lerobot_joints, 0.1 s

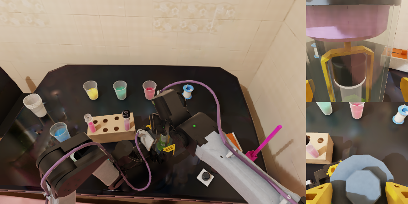R joints 40 80 76 -45 17 18, 320 -48 245, 68 17 -71, 25 -97 0, 56. L joints -39 109 27 82 12 0, 318 -50 127, 63 -77 0, -77 -63 0, 93. Camera -61 -31 788, 64 4 -77, 7 -100 0
{"right_j1.pos": 39.5, "right_j2.pos": 79.7, "right_j3.pos": 76.1, "right_j4.pos": -44.8, "right_j5.pos": 17.4, "right_j6.pos": 18.5, "right_grip.pos": 60, "left_j1.pos": -38.9, "left_j2.pos": 109.2, "left_j3.pos": 27.0, "left_j4.pos": 82.3, "left_j5.pos": 11.7, "left_j6.pos": -0.1, "left_grip.pos": 100}

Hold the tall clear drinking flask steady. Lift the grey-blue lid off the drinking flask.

{"right_j1.pos": 38.5, "right_j2.pos": 80.3, "right_j3.pos": 77.6, "right_j4.pos": -45.0, "right_j5.pos": 17.2, "right_j6.pos": 18.0, "right_grip.pos": 59, "left_j1.pos": -39.0, "left_j2.pos": 109.3, "left_j3.pos": 28.1, "left_j4.pos": 80.6, "left_j5.pos": 9.7, "left_j6.pos": 0.0, "left_grip.pos": 100}
